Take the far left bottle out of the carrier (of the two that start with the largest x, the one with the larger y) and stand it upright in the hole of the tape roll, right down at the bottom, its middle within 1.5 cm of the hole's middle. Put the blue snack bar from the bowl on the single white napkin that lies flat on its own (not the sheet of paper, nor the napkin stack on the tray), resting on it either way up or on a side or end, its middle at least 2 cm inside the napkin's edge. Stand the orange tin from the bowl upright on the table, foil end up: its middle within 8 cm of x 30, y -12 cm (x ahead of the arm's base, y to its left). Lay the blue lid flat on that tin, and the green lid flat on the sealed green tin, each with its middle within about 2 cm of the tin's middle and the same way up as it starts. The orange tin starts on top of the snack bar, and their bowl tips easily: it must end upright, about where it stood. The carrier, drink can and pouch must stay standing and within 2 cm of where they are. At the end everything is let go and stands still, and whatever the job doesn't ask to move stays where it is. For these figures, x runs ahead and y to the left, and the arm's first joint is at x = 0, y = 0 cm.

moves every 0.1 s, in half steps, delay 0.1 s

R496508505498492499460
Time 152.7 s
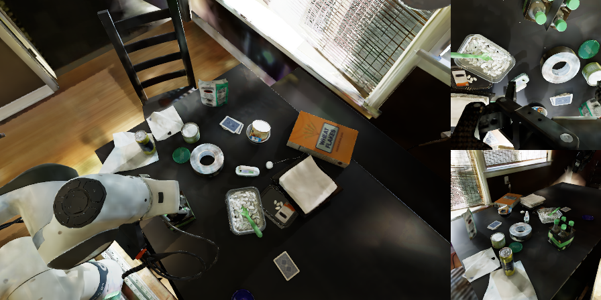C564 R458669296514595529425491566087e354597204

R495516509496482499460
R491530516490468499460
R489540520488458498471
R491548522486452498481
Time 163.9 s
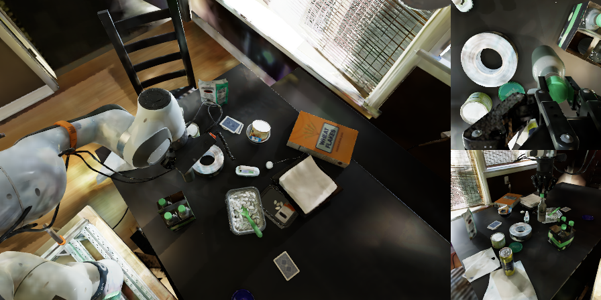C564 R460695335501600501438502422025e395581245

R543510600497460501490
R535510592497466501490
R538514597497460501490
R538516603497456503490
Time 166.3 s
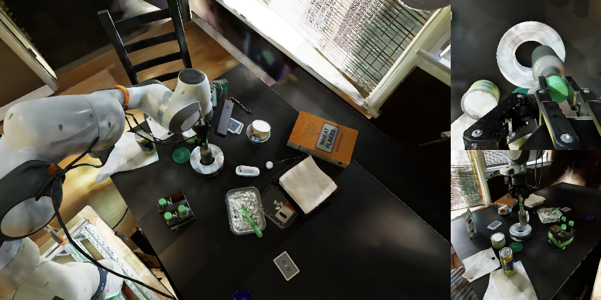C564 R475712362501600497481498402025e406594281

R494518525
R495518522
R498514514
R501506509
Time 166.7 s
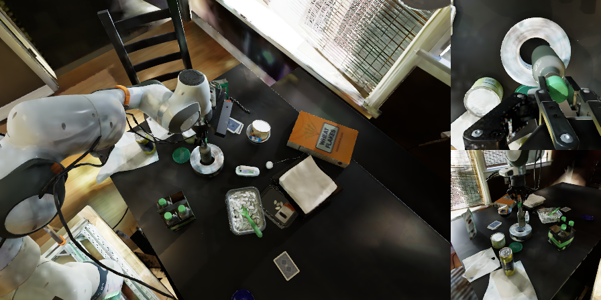C564 R474714364500600499482499402025e406594282

R503500503
R502496501
R500496500
hold
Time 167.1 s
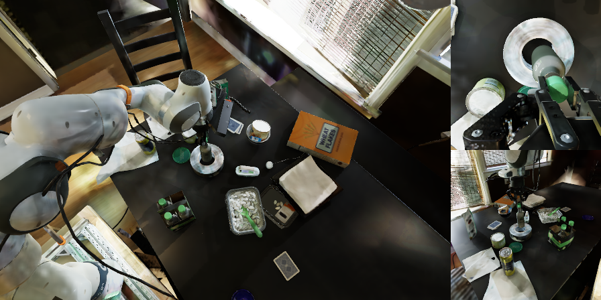C564 R474715366501600500482500402025e407595283

R497498497
R497498497
R497498497
R497498497
R497498497
R497498497
R497498497
R497498497
R497498497
R497498497
R497498497
R497498497
R493522502
R491544508
R493544508
R499556508
R508558509
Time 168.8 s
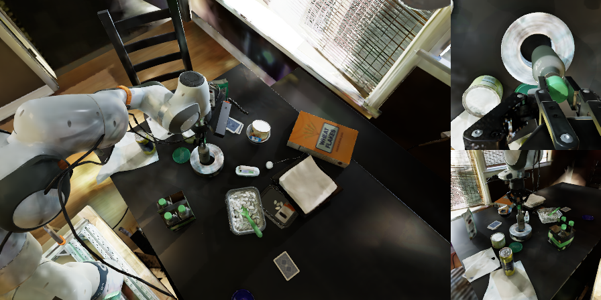C564 R472719366499600498482498402025e407596285

R510558508
R513552506
R511546506
R511540506
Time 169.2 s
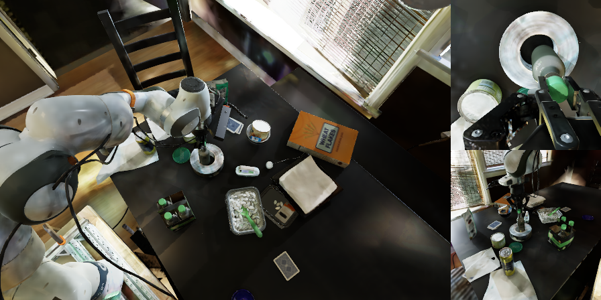C564 R472725366499600498482498402025e408598287

R510536508
R510532508
R508530507
R509532505
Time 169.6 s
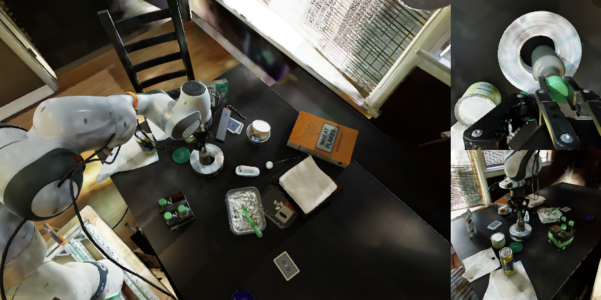C564 R472728366499600498482498402025e409599289

R509528505
R509524505
R509520505
R509516505503500497534
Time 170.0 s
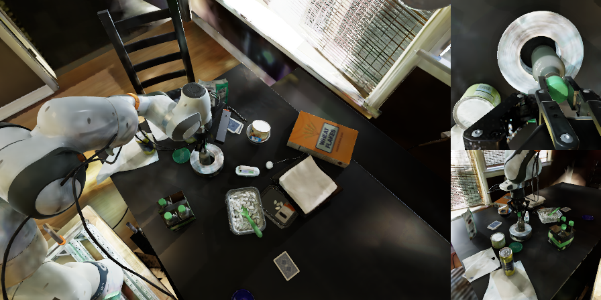C564 R472730366499600498482498402025e409600290

R507512504503500499534
R506508502503500499534
R502506501500500500525
R500506500500500500515
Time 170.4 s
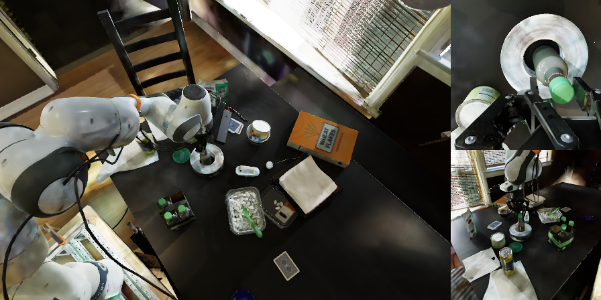C564 R473731367500600500482500402049e410601290

R498506499500500500506
R498504499
hold
hold
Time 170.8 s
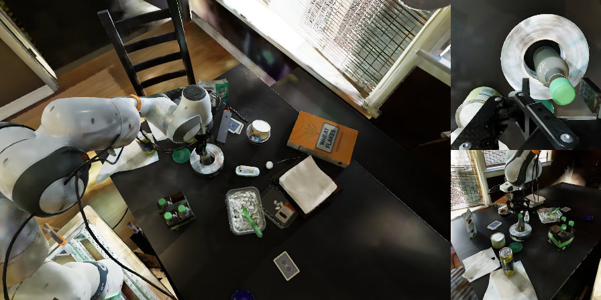C564 R473732367500600500482500402060e410601290

hold
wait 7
R500470500500500500528
R501442498500500500528
R475428505500494500526
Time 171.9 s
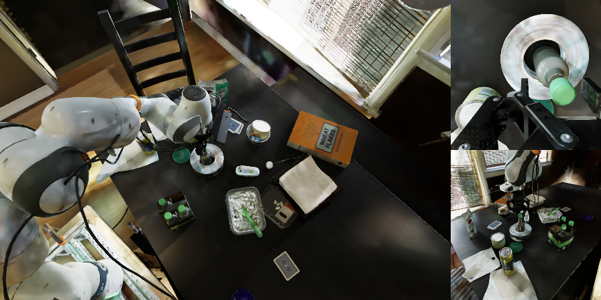C564 R473731367500600500482500402067e410601290

R448422506497486501516
R445440501496486501506
R429472500494482500500
R422502495492480497500
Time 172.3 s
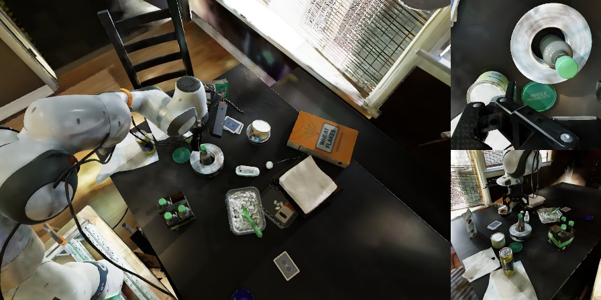C564 R467722371499600503487503401088e407597287

R415522497492476497500
R439520495495482496500
R439520499495480496500
R439522501497478495500
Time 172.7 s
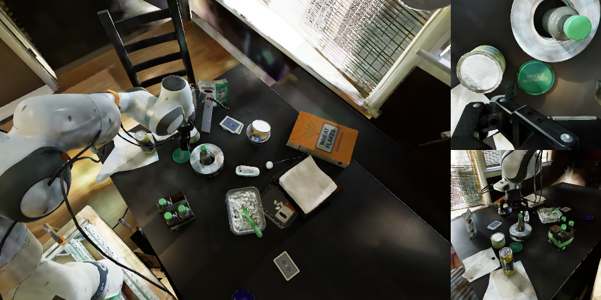C564 R456726372498600501495501400088e404596286

R431526505497476495500
R447518501497482495500
R451532503497482495500
R457544503497480495500
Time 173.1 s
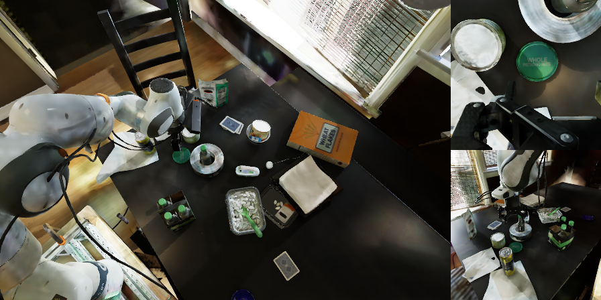C564 R445730374497600501505501400088e402597287

R456556505497480495500
R465574505496484494500
R475588506496490492500
R488582504496494492500
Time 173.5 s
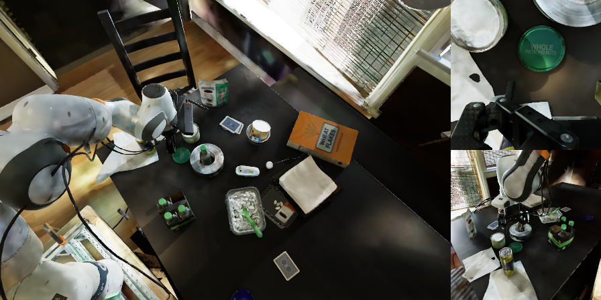C564 R438738374497600501512502401088e402598290

R499584504497496495500
R505578504497498495500
R507570504
R508560507
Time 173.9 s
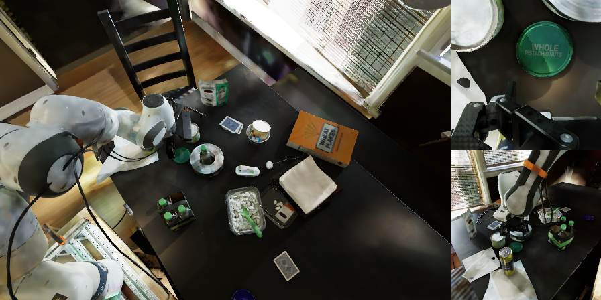C564 R436750374499600501514501401088e402604296

R510550509
R508540513
R508534513
R508528513
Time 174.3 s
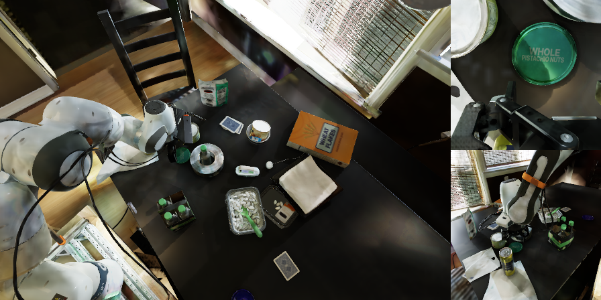C564 R436757373499600501514501401088e404607300

R508526513
R508526513
R506526513
R506526513
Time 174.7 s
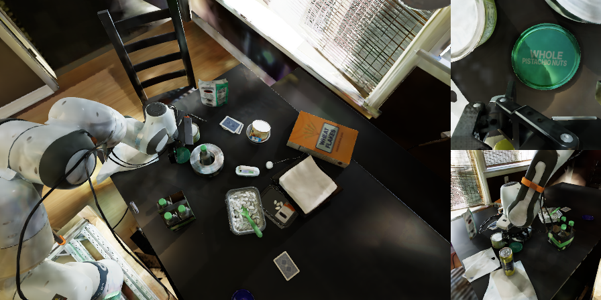C564 R436760373499600501514501401088e404609301

R506520513
R506514513
R506510513
R507506511
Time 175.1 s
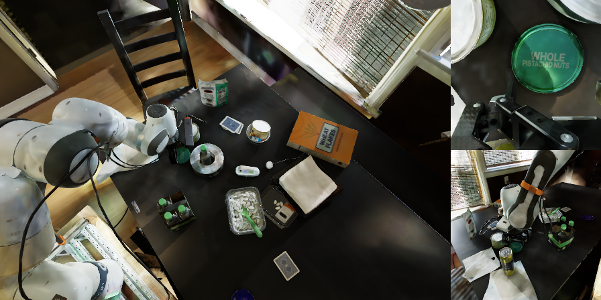C564 R436762373500600501514501401088e405611302

R506506508
R505504504
R502504501
hold
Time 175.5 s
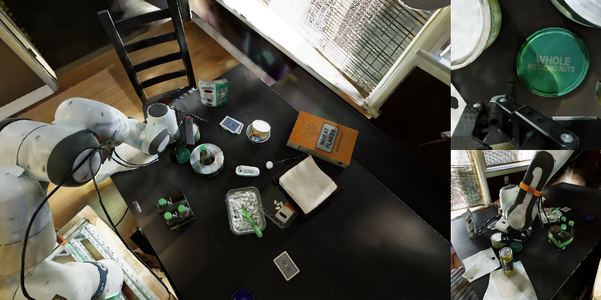C564 R437763375500600501515501401088e405612303

hold
R499498497
R499496497
R499496496
